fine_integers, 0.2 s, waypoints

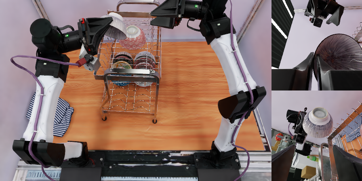R 357 -11 519, 10 99 5, 50 -1 -87, 74. L 310 133 537, 23 -97 9, 11 -7 -99, 7. Camera -189 30 962, 51 3 -86, 1 -100 -3
35745,-1105,51885,-15049,-3186,-5003,7379,30992,13265,53707,-1347,19631,-21314,715

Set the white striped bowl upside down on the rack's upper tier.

35778,-1094,51886,-15059,-3167,-4983,7480,30960,10745,53622,-753,19550,-20973,0
